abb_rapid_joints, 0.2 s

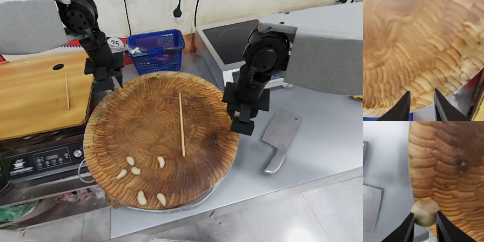R joints -64 -49 89 109 26 13 77, 481 -127 179, 1 1 -100, 24 97 2, 24. L joints 70 54 -88 -98 -23 -26 75, 568 237 210, 2 1 -100, -30 95 0, 26. Camera 198 -15 555, 57 9 -81, 7 -100 -6
T_ROB_R: MoveAbsJ [-64.1,-48.9,88.8,108.8,26.1,13.4,76.8], vmax, fine, tool0;
T_ROB_R: g_MoveTo 23.8;
T_ROB_L: MoveAbsJ [69.8,54.2,-88.0,-98.1,-22.5,-26.1,74.9], vmax, fine, tool0;
T_ROB_L: g_MoveTo 25.6;

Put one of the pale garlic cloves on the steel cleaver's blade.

T_ROB_R: MoveAbsJ [-64.1,-52.1,89.1,107.6,26.5,17.8,75.2], vmax, fine, tool0;
T_ROB_R: g_MoveTo 16.7;
T_ROB_L: MoveAbsJ [69.4,51.4,-88.6,-99.9,-22.9,-23.4,76.5], vmax, fine, tool0;
T_ROB_L: g_MoveTo 27.1;
